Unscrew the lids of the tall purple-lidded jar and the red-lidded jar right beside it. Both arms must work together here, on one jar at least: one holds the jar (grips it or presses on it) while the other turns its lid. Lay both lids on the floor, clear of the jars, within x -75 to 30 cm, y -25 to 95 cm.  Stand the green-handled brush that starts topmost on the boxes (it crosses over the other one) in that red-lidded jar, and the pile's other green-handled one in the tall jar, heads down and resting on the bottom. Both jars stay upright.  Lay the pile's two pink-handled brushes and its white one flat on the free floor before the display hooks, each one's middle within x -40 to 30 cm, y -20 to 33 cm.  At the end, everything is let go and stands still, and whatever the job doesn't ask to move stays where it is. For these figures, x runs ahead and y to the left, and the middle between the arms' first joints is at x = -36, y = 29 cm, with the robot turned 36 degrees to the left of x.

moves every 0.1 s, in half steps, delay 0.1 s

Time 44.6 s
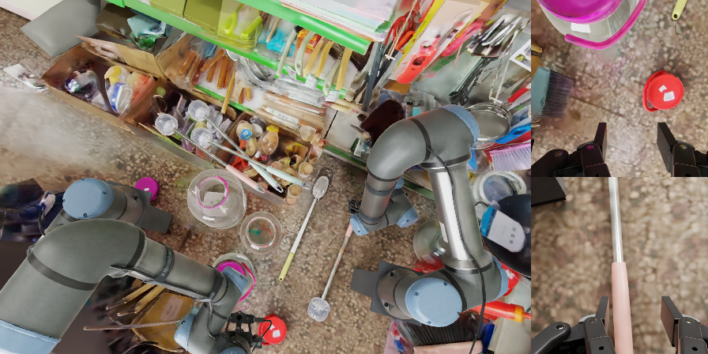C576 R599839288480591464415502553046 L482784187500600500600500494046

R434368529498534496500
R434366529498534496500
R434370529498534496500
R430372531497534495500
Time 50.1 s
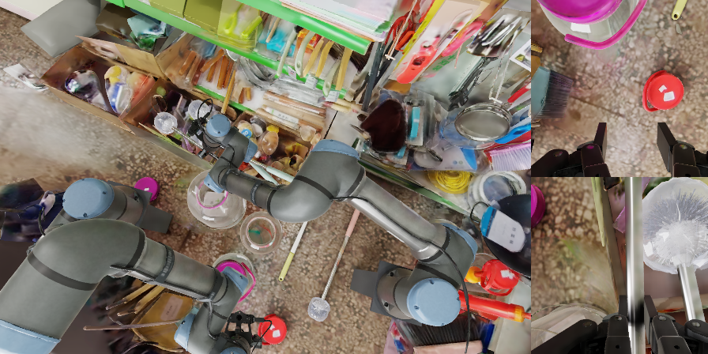C576 R441817358470595502559517579015 L482784187500600500600500494046

R509352495
R515352494
R515350494
R517356493
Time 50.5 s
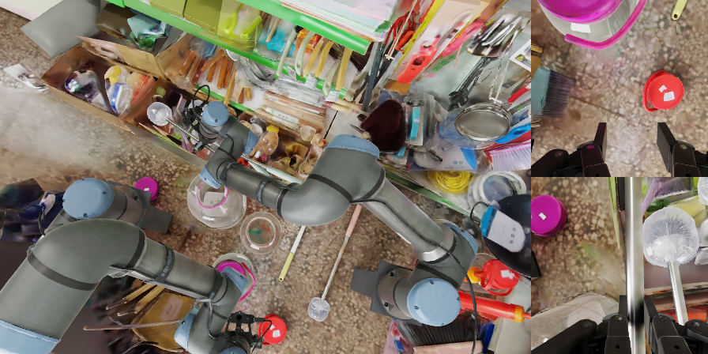C576 R443792357470595502560517579015 L482784187500600500600500494046

R517360493
R513394495
R510424497
R504466500
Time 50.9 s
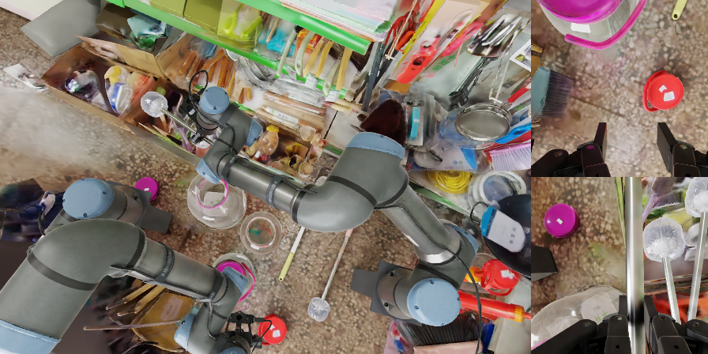C576 R446772356470595502560517579015 L482784187500600500600500494046

R503482501
R501494502
R501494502
R501494502
R501496502
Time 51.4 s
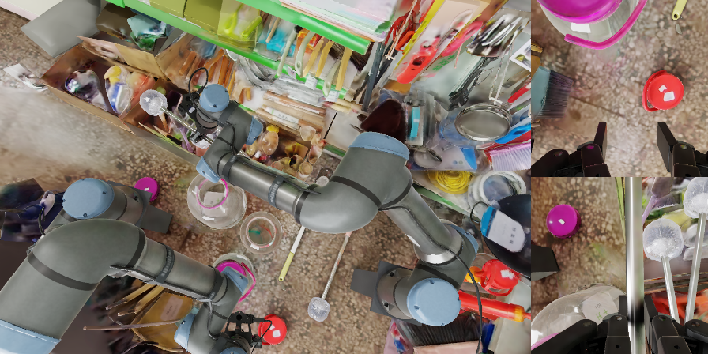C576 R446770356470595502559517579015 L482784187500600500600500494046

hold
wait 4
R515500490500494500490
R530500479500488500490
R568500454500474500490
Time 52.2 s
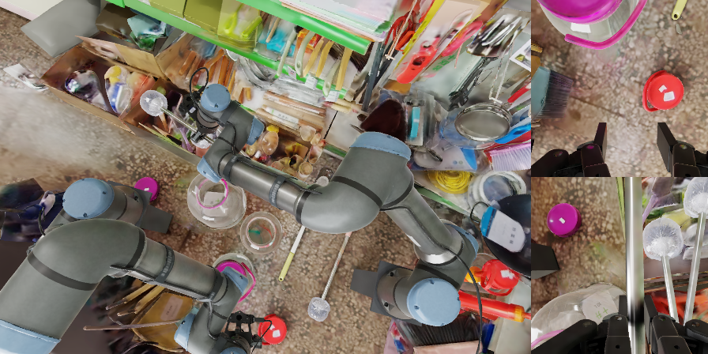C576 R449770354470595501557517581015 L482784187500600500600500494046

R596500437500462500490
R619498422501454502490
R621498421501452502490
R625498419500452500490
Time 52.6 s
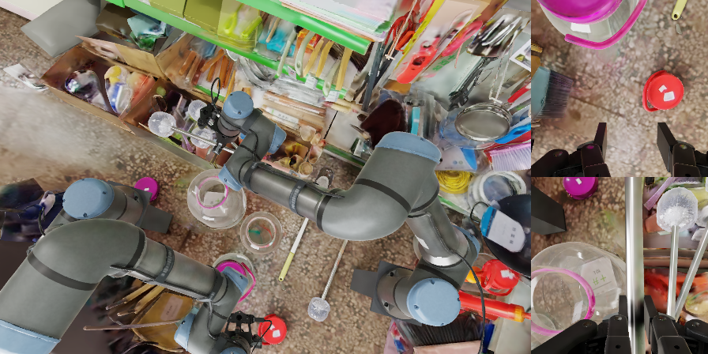C576 R468770341470595493534517593015 L482784187500600500600500494046

R625500419500450500490
R625500419500450500490
R625500419501450502490
R625500419500452500490
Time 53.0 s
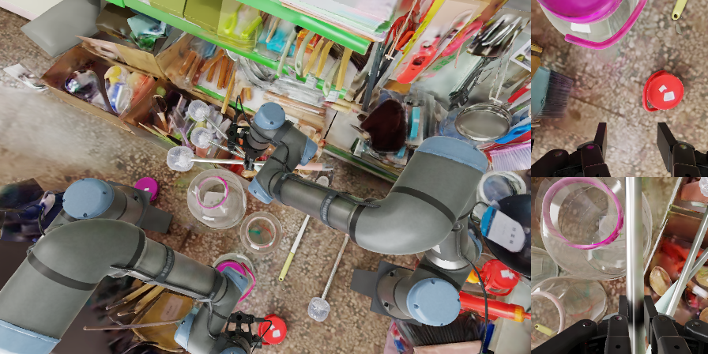C576 R492770326474595484503517598015 L482784187500600500600500494046

R626500418500452500490
R625504419500450500490
R626506421498450501490
R624514422498450501490
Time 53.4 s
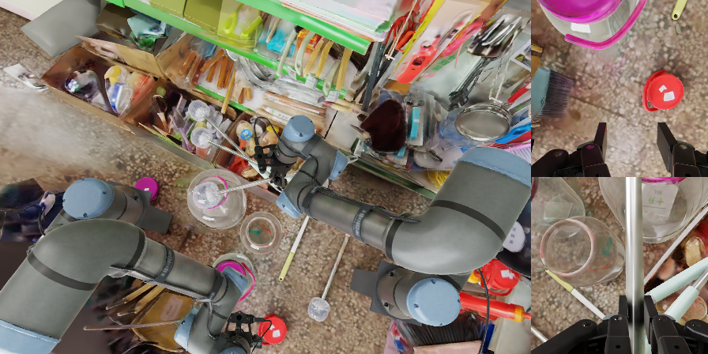C576 R515771311480595476471517594015 L482784187500600500600500494046

R623518425498452501490
R621532426497452504490
R621538429497452504490
R617552430496454505490
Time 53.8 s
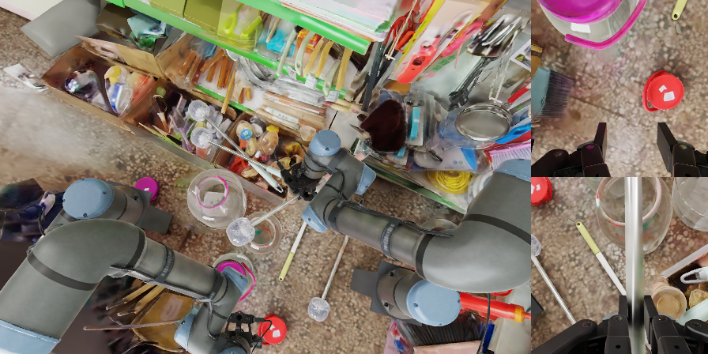C576 R538775297487594470444518581015 L482784187500600500600500494046

R614558434496454505490
R612572438494454506490
R610578439494454506490
R596592446495460503490
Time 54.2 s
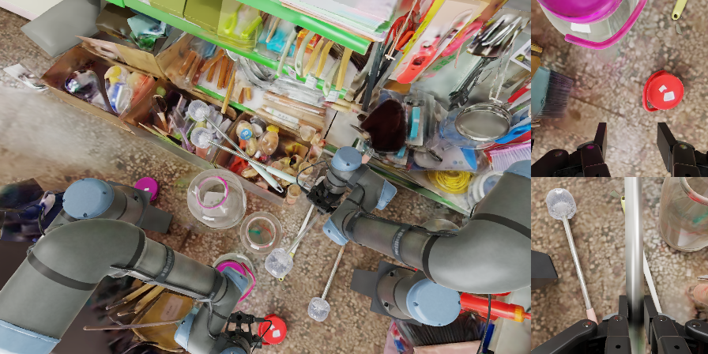C576 R559787285493593464422518560015 L482784187500600500600500494046

R584598453495466503490
R563614461496474502490
R551620468496480502490
R529634478498488501490
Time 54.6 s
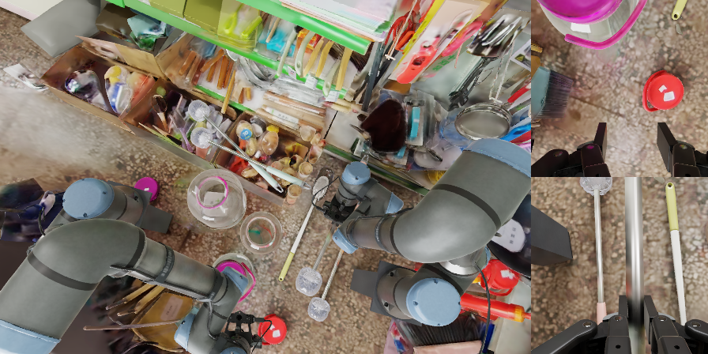C576 R571807278498592461412517544015 L482784187500600500600500494046

R516640483497494499490
R503650489
R500652491
R498652492
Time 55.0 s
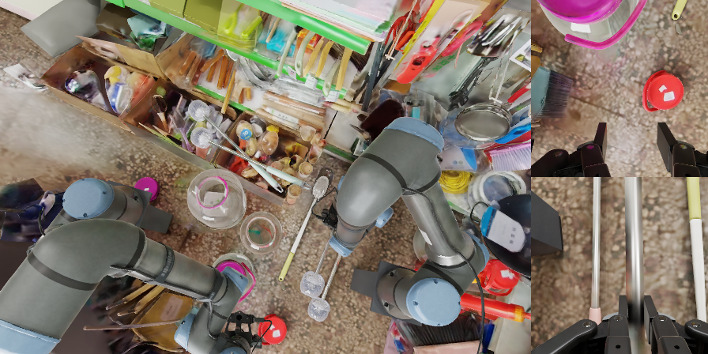C576 R573833276499592460411517542015 L482784187500600500600500494046

R499652489
R500638491
R501626493
R500596496
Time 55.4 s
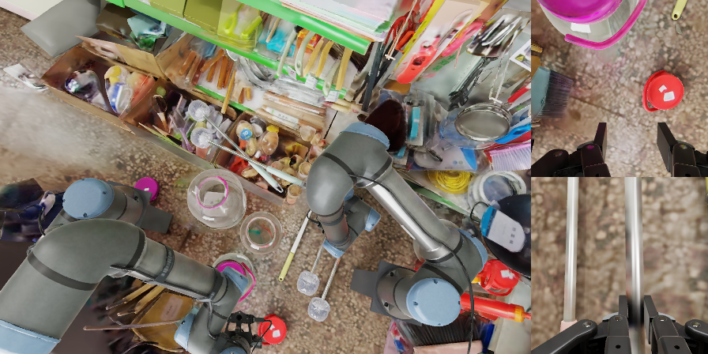C576 R572858275499592460411517542015 L482784187500600500600500494046

R502578495
R501548497
R501534497
R501514497500500500520
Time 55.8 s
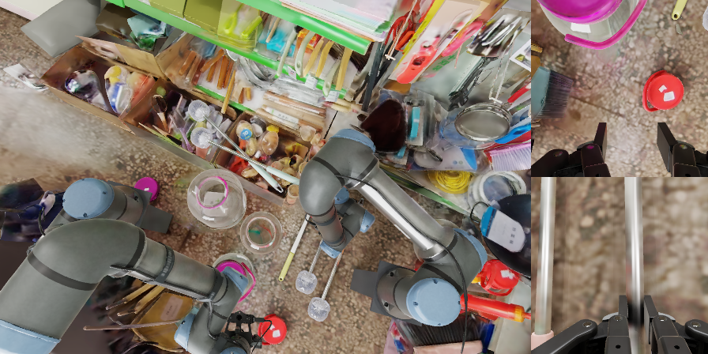C576 R572869275499592460411517541015 L482784187500600500600500494046

R503508496500500500520
R501502497500500500520
R503502496500500500512
R503502496
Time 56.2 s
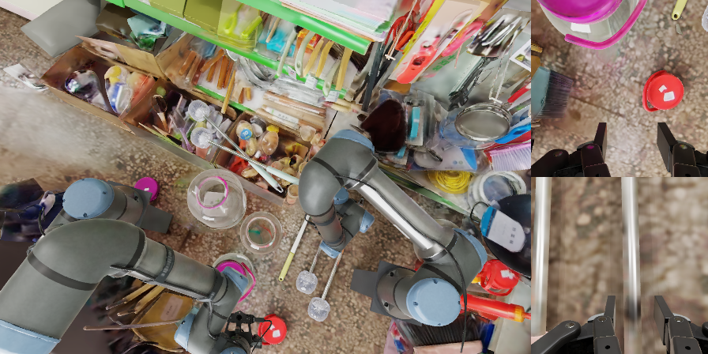C576 R572870275499592460411517542035 L482784187500600500600500494046

R504502498
hold
hold
hold
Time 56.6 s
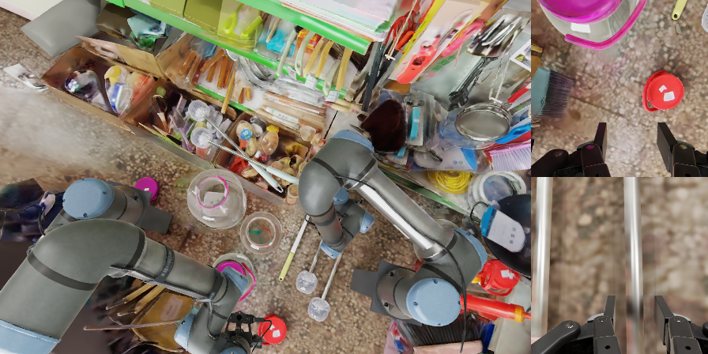C576 R572870274499592460411517542035 L482784187500600500600500494046

hold
R500482500 L505500518501496502500
R500464500 L512500535504492503500
R498420501 L525502577507484505500
R497388504 L535502608511478508500
R497360504 L543502636513472511500
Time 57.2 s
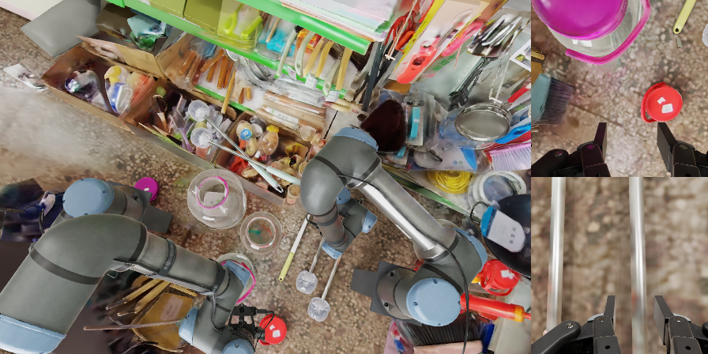C576 R573858274499592460411517542035 L486784199497600504600503502046

R497356504 L544500637513470511500
R498356501 L545502639513470511500
R498356501 L545502639512470509500
R504358503 L547502638513472511500
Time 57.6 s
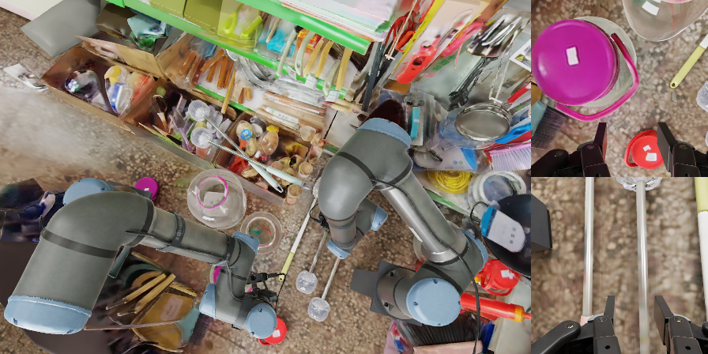C576 R573832274499592460411517541035 L494785224488599511597510522046

R507358505502502499500 L547502638513472511500
R521362509504506500500 L547504638513472511500
R531366511506508499500 L545504639513470511500
R549374515508512498500 L545504639513470511500
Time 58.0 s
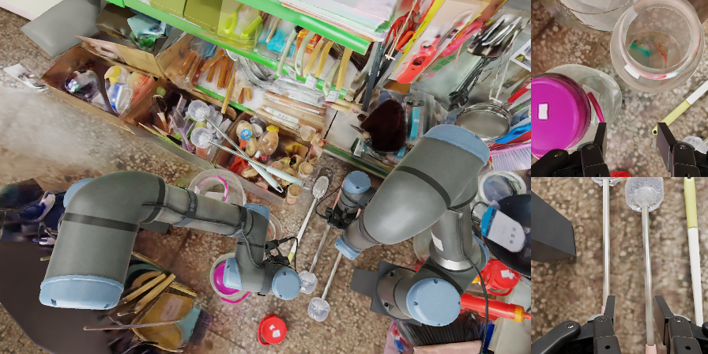C576 R576806275499592462412517544035 L503785250478596515591514540046

R557378517512514496500 L546504641513470511500
R572382520514518497500 L545504639513470511500
R580384523514518497500 L545504639513470511500
R587386523514520497500 L545504639513472511500
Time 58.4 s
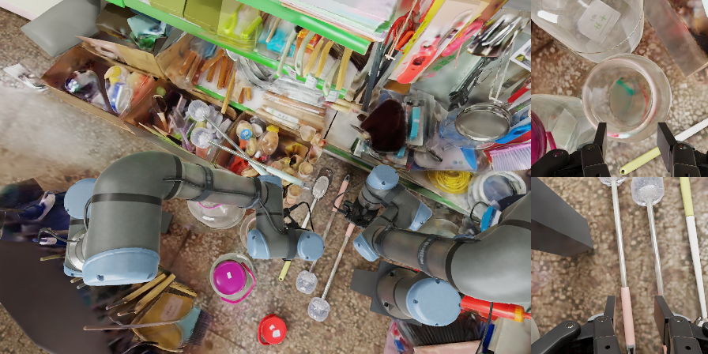C576 R589784278497595469417516554035 L511786275468593518580516558046

R587386523516520496500 L545504639513472511500
R584386525516520496500 L545504639513472511500
R584386525516520496500 L545504639513470511500
R584386525516520496500 L543506640513470511500
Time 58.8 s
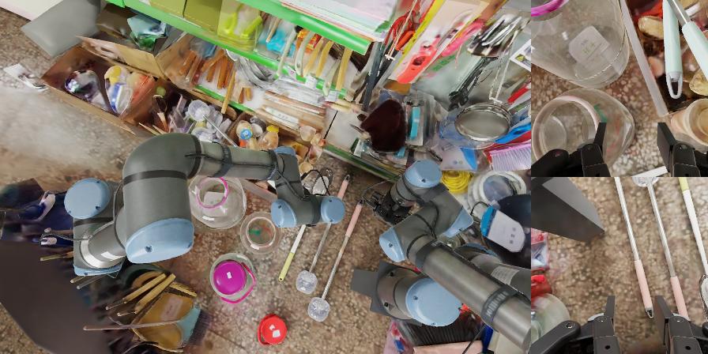C576 R605764282497597478426513566035 L520787301458589519567516572046

R586386524516522496500 L543504640513470511500
R588386525516520496500 L530516624512474509500
R588386525516520496500 L520528609511478508500
R587386523516520496500 L490550571506488506500
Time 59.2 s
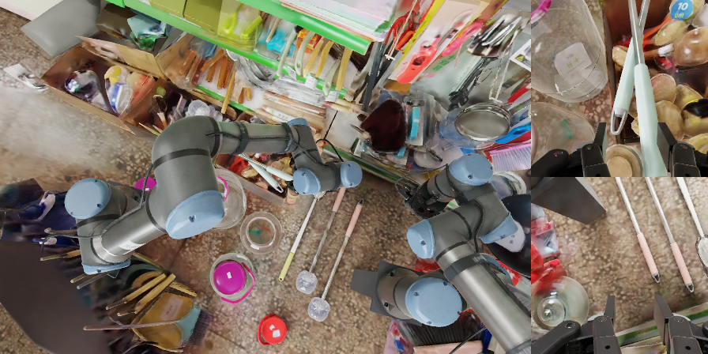C576 R621743287498599488435507576035 L526789324450585517553514584046

R587386523516520496500 L474560544502494504500
R579396521514518497500 L467552515
R571406519513516495500 L478536510
R548436513510512497500 L490516503
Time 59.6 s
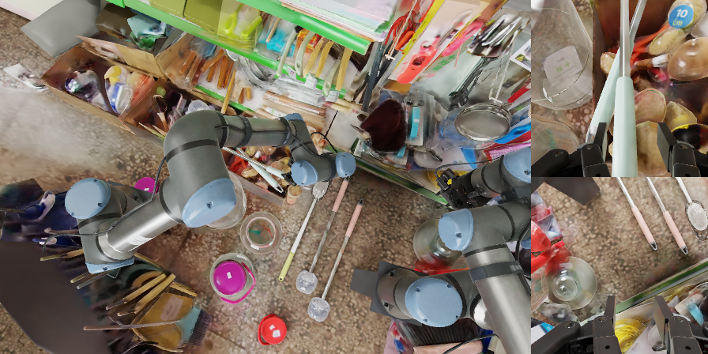C576 R636724291499600497445502583035 L522798330448584517550514585046

R534454509506508499500 L495508503
R514480504
R505490502
hold
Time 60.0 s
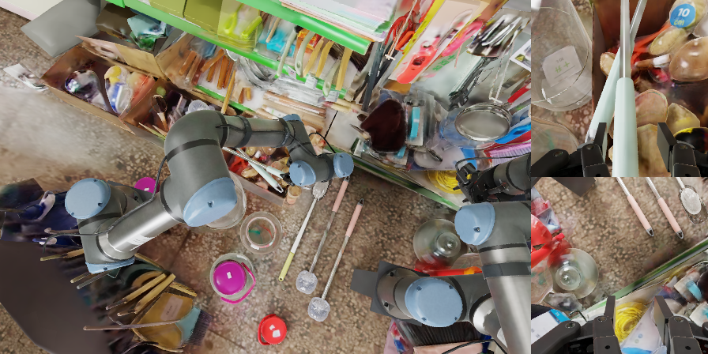C576 R640718292500600500448500585035 L521799330448584517550514585046

hold
L492510502
L488520502
L478532505500502500500
L474538507
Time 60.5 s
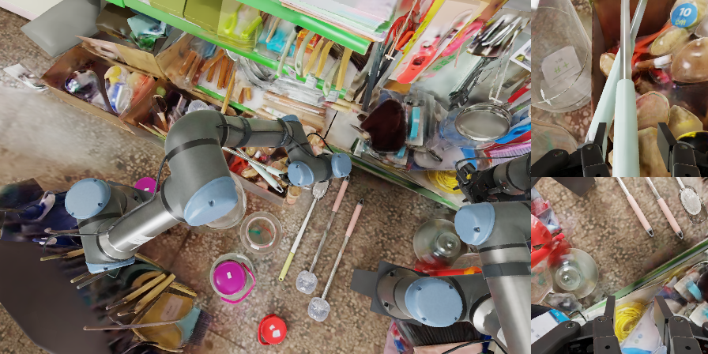C576 R640718292499600500448500585035 L519802330448584517550514585046

L470542507501504502500
L472542506
L477532503
L483524502
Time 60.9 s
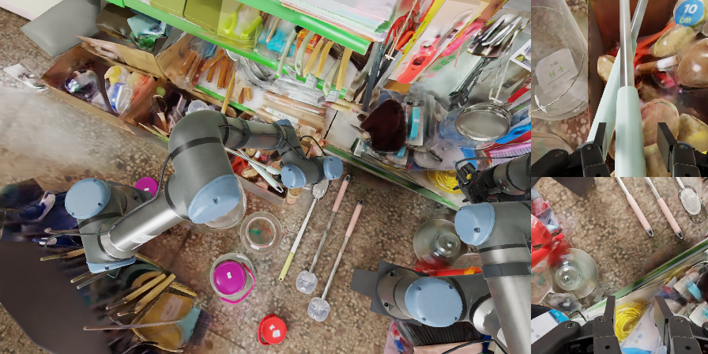C576 R640718292499600500448500585035 L514809332448583518552514584046

L492510502500502500460
L496506502500502500460
L500500500500500500460
L502500499500500500473
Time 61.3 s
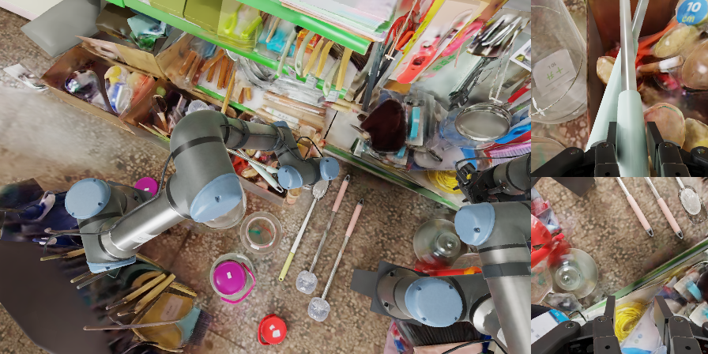C576 R640718292499600500448500585035 L513811332448583519552514584023

L502500499500500500477
L502500499500500500477
L497484504502500499477
L494468510
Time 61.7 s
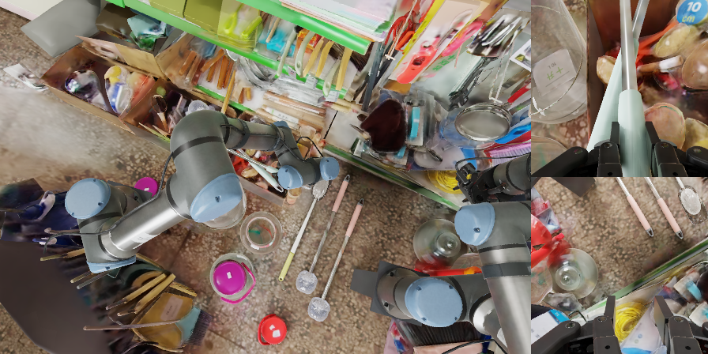C576 R640718292499600500448500585035 L513811332448583519552514584023

L485426522
L480396531
L469376539
L464376542
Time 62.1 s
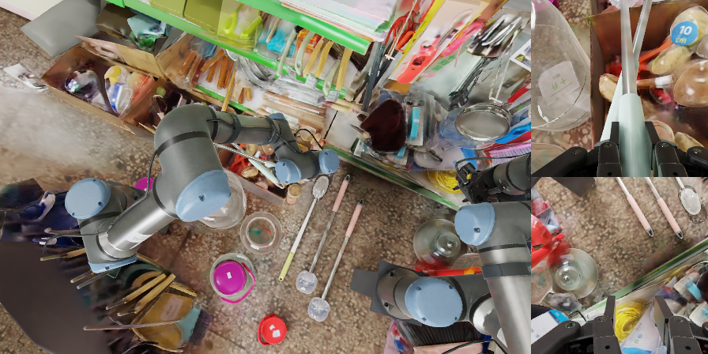C576 R640718292499600500448500585035 L510794337448583519552513584023

L456376544
L454376541501498497490
L457374525506498494490
L464372508510496490490
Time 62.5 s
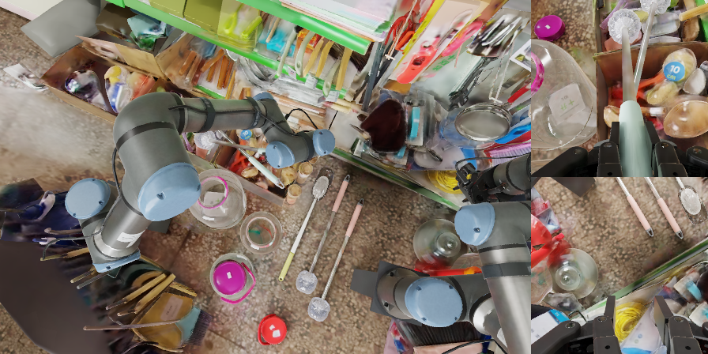C576 R640718292499600500448500585035 L501772344449584519552512585023

L471368493514496488490
L475366488513496486490
L479364491508498489490
L482362496503498489490
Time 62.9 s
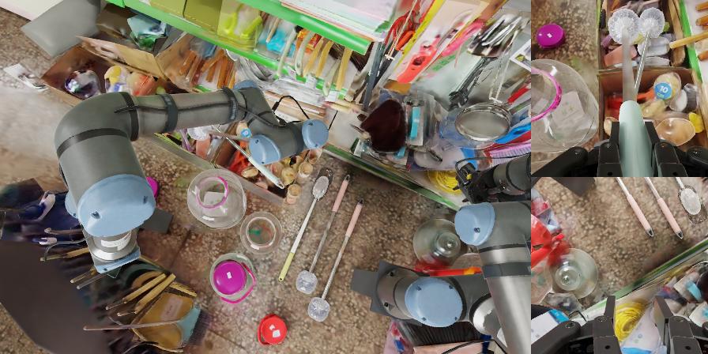C576 R640718292499600500448500585035 L497748342455586525550501586023

L486362503498498492490
L488360507498498492490
L489366508
L488370507497500495490
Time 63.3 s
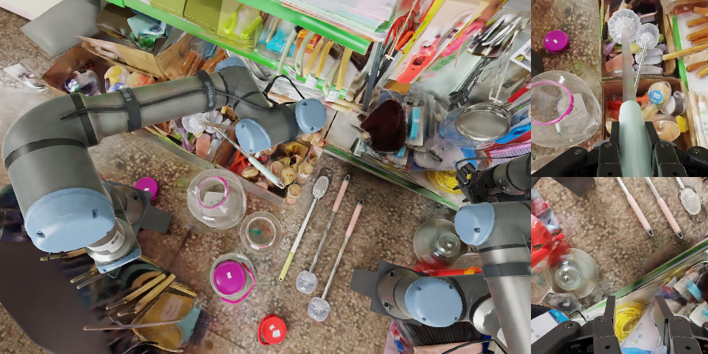C576 R640718292499600500448500585035 L494723343459588524550500587023

L491402505
L493430504
L498470501
L498486501
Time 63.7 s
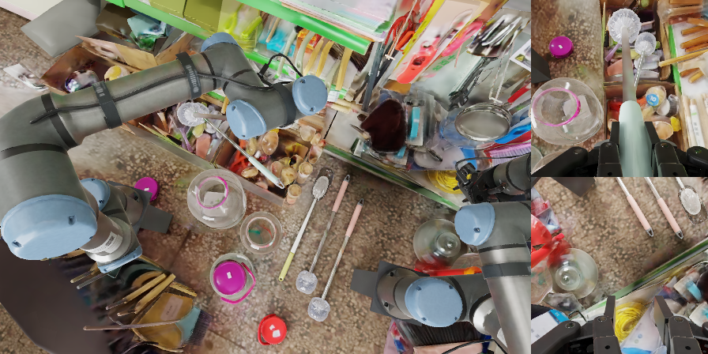C576 R640718292499600500448500585035 L493709344460589522550500587023

hold
hold
L496490488496510497490
L493484479492518498490
L482466450480538497490
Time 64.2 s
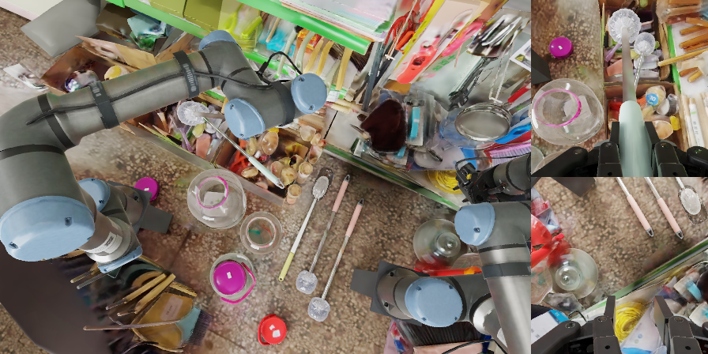C576 R640718292499600500448500585035 L492707342462590523554502584023

L476454434472552499490
L466442416465566498490
L467440413465568498490
L469442412464570497490
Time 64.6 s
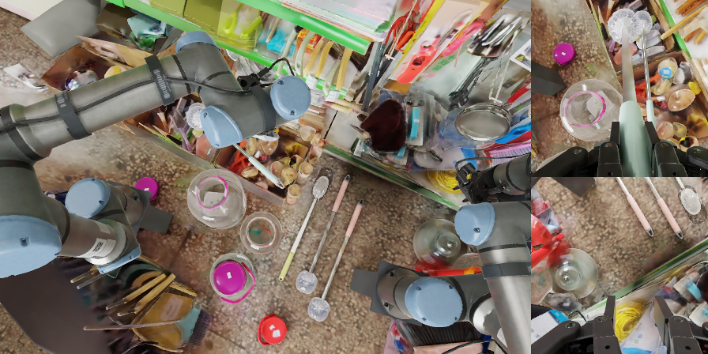C576 R640718292499600500448500585035 L487698329471594517581515557023

L471444416465568498490
L476452422465568498490
L483456425465568498490
L492464434464570497490
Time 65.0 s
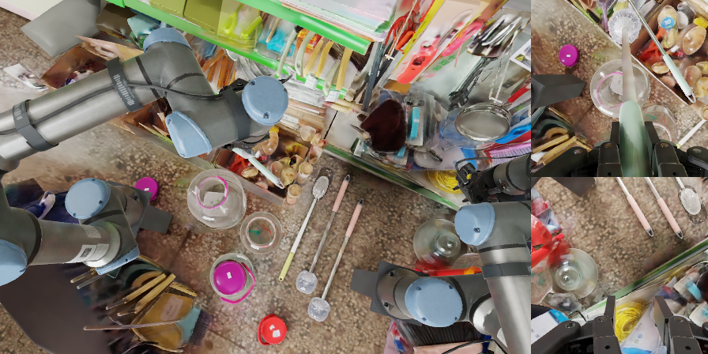C576 R640718292499600500448500585035 L483689314477597506597522512023

L497472440464570497490
L510484451464568497490
L518494458465568498490
L531508470465568498490
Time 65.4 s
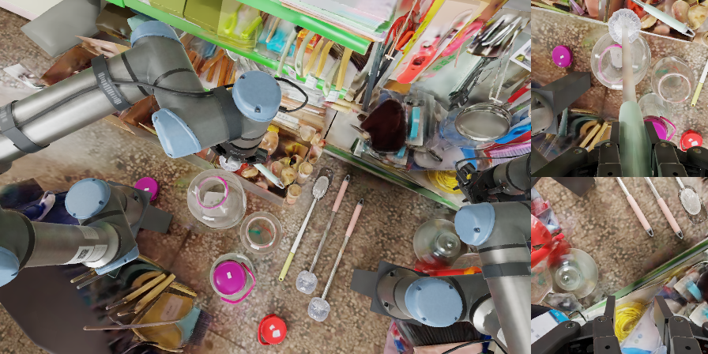C576 R640718292499600500448500585035 L484685305479597494592518465023

L537516476465570498490
L538520482467562497490
L535518486470556498490
L524512489479538500490
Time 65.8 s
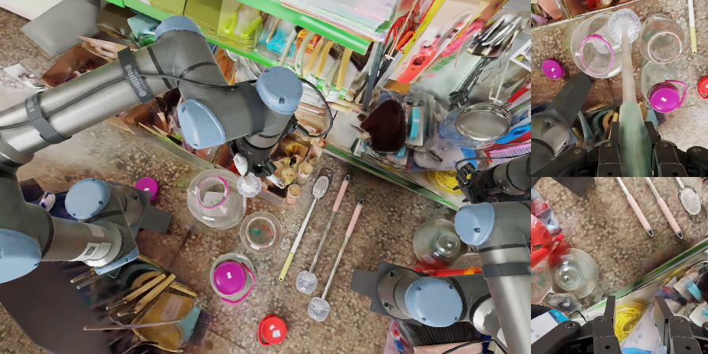C576 R640718292499600500448500585035 L490689301475595482570505428023

L517508493487526500490
L507502496496512500490
L504502498497506499490
hold
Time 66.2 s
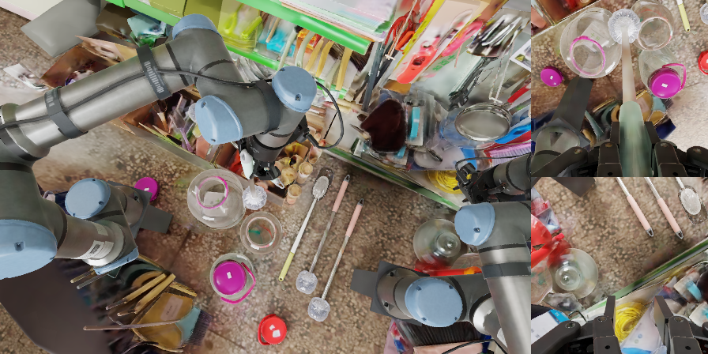C576 R640718292499600500448500585035 L493690300473594480561501420023

hold
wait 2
L503500480
L507502462
L515504422
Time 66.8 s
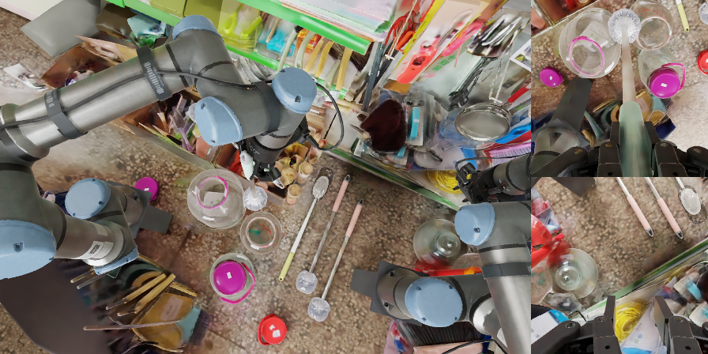C576 R640718292499600500448500585035 L493690297473594480561501420023

L519506397
L523508379
L523510383
L516530421
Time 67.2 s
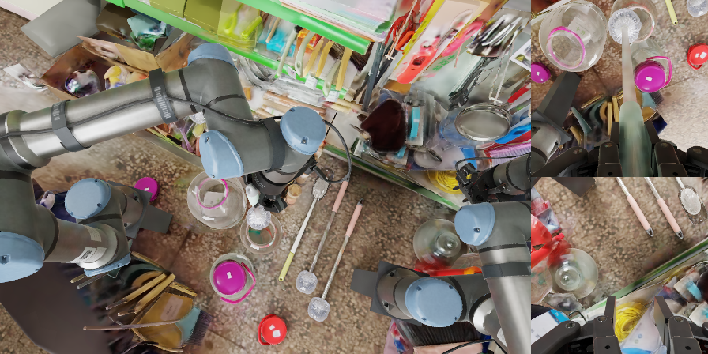C576 R640718292499600500448500585035 L497691277473594480561501420023

L509550457
L501566488
L501566493
L500568500
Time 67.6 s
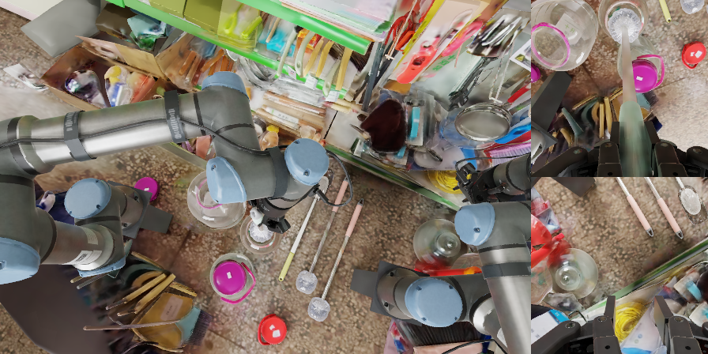C576 R640718292499600500448500585035 L498701272473594480561501420023

L500568500
L500568500
L500566500
L500566500
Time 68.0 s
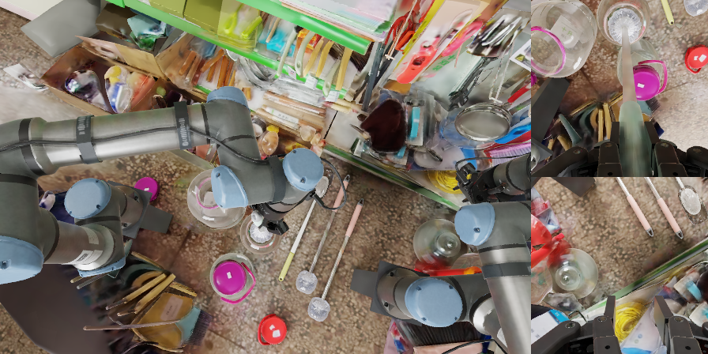C576 R640718292499600500448500585035 L498713272473594480561501420023

L500566500
L499570498
L496572497
L484592488503500496490
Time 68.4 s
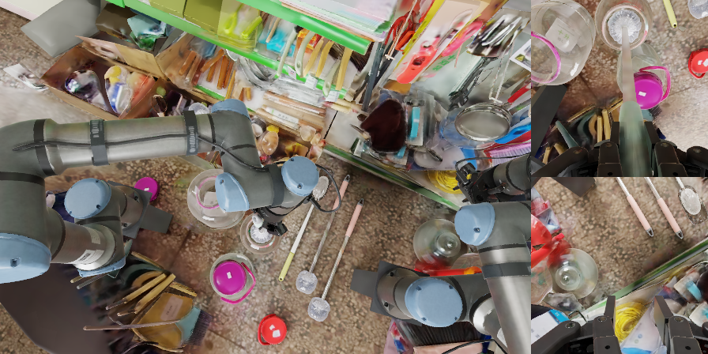C576 R640718292499600500448500585035 L498725272473594480561501420023

L476608481506500494490
L468620474507500492490
L469616476507500492490
L469616476507500492490
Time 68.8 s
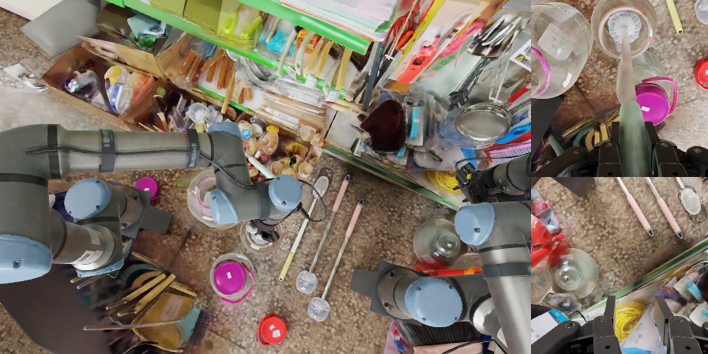C576 R640718292499600500448500585035 L493746268478596483561500421023

L471612479507500492490
L474590482506500494490
L479570486504500495490
L488544491
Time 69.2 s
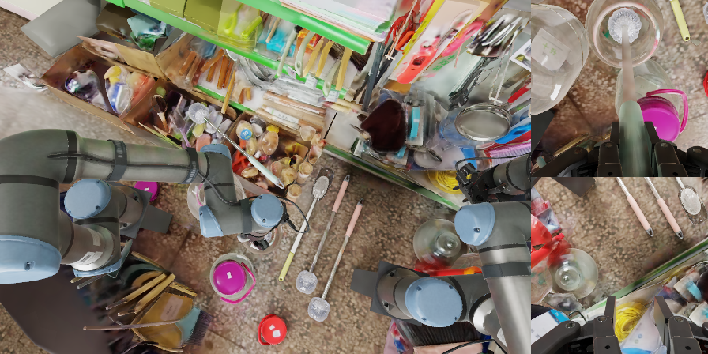C576 R640718292499600500448500585035 L488763264482598487561501421023

L490532494503500496490
L495514496502500499533
L496506497502500499533
L500500500501500502533
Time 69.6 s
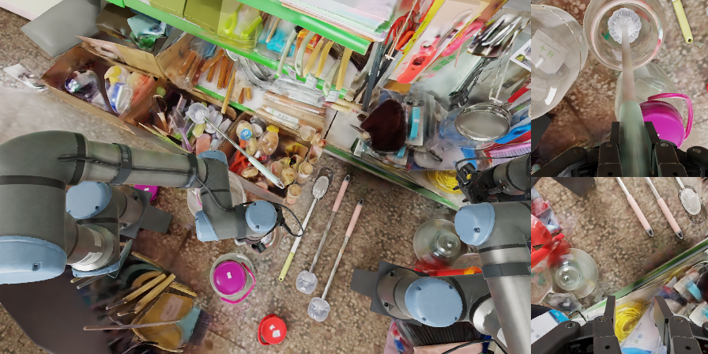C576 R640718292499600500448500585035 L487767263484598488561501421032

L498500501500500500524
L500500500500500500511
hold
hold
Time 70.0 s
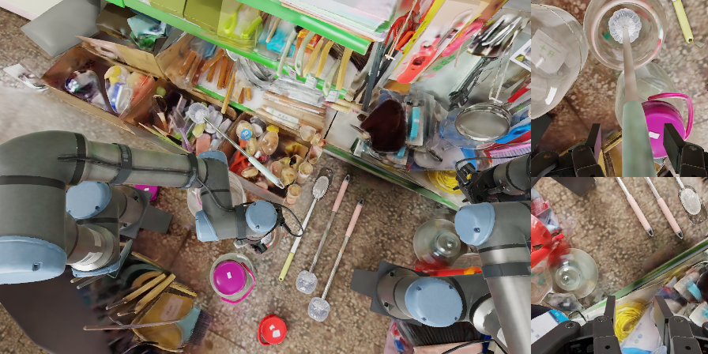C576 R640718292499600500448500585035 L487767263484598488561501421056

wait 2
L513496511
L527492522
L554488550503494501500
L568488568507488501500
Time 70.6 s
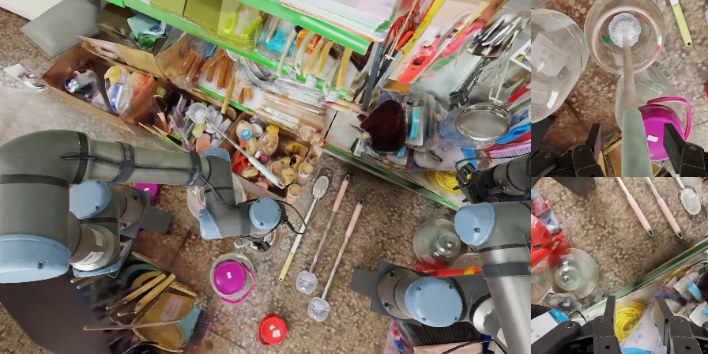C576 R640718292499600500448500585035 L492765267484598488561501421056

L559504584518470499500
L536522585524456498500
L517538586532442496500
L510544586535438497500
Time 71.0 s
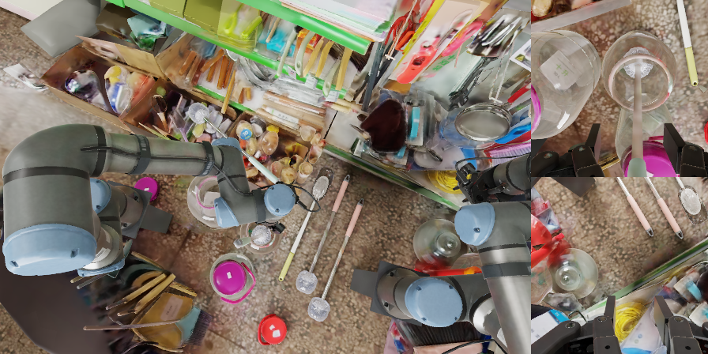C576 R640718292499600500448500585035 L500768283486599498579510439056

L507546585538436498500
L507546585536436499500
L505544586535438497495
L506544588535438497495
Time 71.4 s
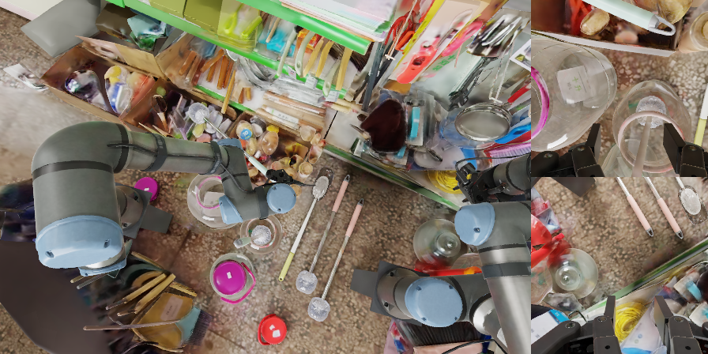C576 R640718292499600500448500585035 L502776298484597516596519479056

L506544588537436496494
L508544587538436498500
L507544585537436496500
L507544585535436497500
